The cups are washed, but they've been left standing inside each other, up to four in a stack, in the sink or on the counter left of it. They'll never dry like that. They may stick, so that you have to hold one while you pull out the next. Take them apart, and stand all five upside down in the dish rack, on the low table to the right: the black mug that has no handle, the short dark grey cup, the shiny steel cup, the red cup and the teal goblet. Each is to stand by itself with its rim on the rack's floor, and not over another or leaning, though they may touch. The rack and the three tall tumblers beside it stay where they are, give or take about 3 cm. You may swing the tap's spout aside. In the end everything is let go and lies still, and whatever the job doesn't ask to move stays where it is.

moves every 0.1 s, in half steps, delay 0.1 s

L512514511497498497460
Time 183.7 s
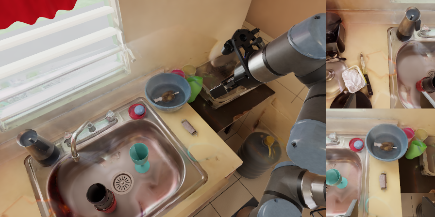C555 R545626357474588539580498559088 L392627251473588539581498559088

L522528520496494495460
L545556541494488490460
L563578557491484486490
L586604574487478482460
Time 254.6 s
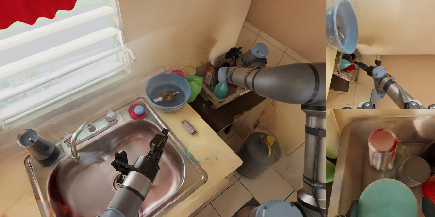C555 R592732472476591534582500557088 L503661337541513590505401512034

R505356475
R511336451
R516342435
R518356422
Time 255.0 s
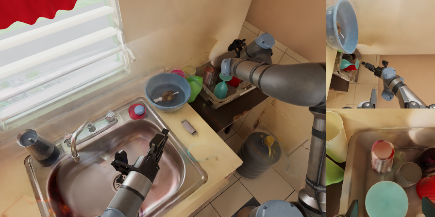C555 R593715469476591534582500557088 L503661337541513590505401512034

R517388431
R514414442
R511444460
R505468475
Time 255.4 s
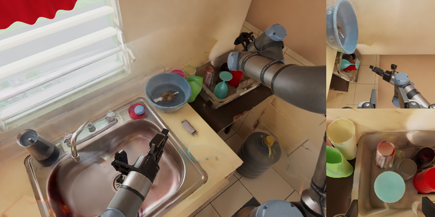C555 R595702461476591534582500557088 L503661337541513590505401512034

R504482486
R502492493
R500496497
hold
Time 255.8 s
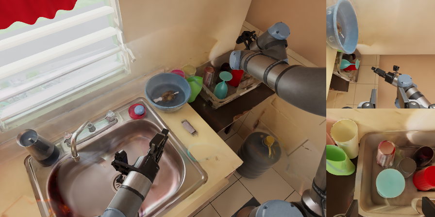C555 R595700459476591534582500557088 L503661337541513590505401512034

hold
hold
hold
hold
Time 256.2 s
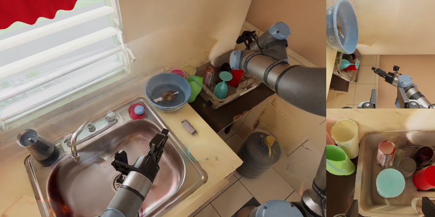C555 R595700459476591534582500557088 L503661337541513590505401512034

hold
hold
hold
hold
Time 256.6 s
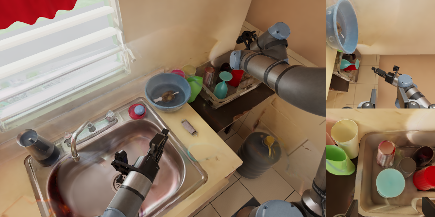C555 R595700459476591534582500557088 L503661337541513590505401512034

hold
hold
hold
hold
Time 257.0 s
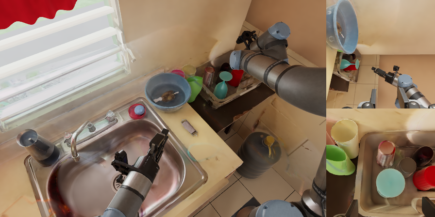C555 R595700459476591534582500557088 L503661337541513590505401512034

done
